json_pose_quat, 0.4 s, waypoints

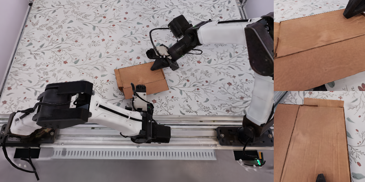R 269 -64 63, -24 71 -66, 94 34 2, 0. L 143 -2 31, 91 1 -41, -1 -100 -6, 0. Camera -179 13 750, 45 -1 -90, 1 -100 2
{"right": {"position": [0.269, -0.064, 0.063], "rotation": [0.333, -0.521, -0.747, -0.244], "gripper": 0.000}, "left": {"position": [0.143, -0.002, 0.031], "rotation": [0.021, -0.841, 0.021, -0.541], "gripper": 0.000}}

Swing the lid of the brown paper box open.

{"right": {"position": [0.265, -0.072, 0.059], "rotation": [0.320, -0.532, -0.752, -0.221]}, "left": {"position": [0.141, -0.013, 0.058], "rotation": [-0.004, -0.829, 0.009, -0.559]}}
